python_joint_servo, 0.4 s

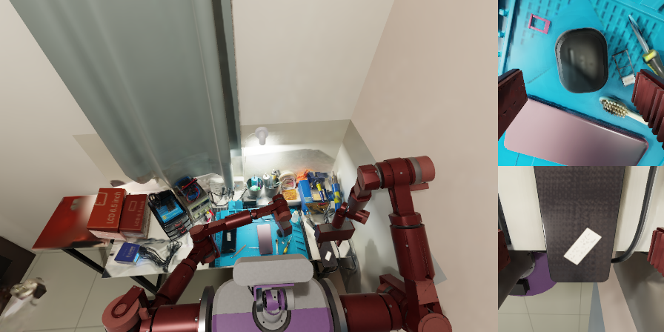R joints 38 96 75 113 35 26 -41, 341 -345 67, -10 0 -100, 5 -100 0, 87. L joints 21 111 -14 -63 -60 92 -10, 445 -121 68, 5 -12 -99, -94 -35 -1, 67. Camera -100 40 1159, 68 -1 -74, -5 -100 -3
right.servo_j([0.655, 1.674, 1.316, 1.978, 0.609, 0.449, -0.708])
right.gripper.move(0.087)
left.servo_j([0.371, 1.943, -0.244, -1.091, -1.053, 1.604, -0.167])
left.gripper.move(0.067)

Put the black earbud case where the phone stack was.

right.servo_j([0.653, 1.676, 1.313, 1.971, 0.608, 0.456, -0.705])
right.gripper.move(0.086)
left.servo_j([0.349, 1.940, -0.207, -1.089, -1.093, 1.567, -0.269])
left.gripper.move(0.066)
